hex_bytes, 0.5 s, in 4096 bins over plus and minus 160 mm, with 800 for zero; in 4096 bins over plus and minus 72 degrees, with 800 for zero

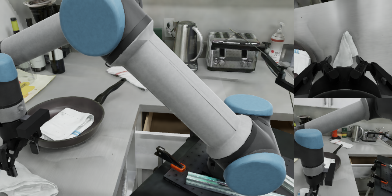R -335 508 550, 0 100 0, -28 0 -96, 85. Camera 613, 0 49 87, 100 0 0

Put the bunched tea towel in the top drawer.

88786A9418007FF818000
